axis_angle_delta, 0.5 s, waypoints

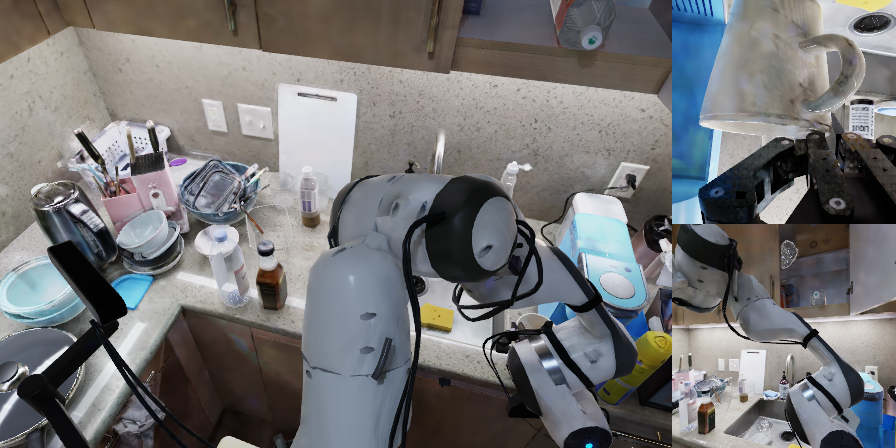R 512 -222 148, 86 18 -49, -26 96 -10, 9. Camera -107 -10 977, 67 23 -70, 33 -95 0

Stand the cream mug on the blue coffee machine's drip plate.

position: 0.3 -3.5 0.9; rotation: 0.10 -0.62 -0.78 3.3; gripper: 0.0
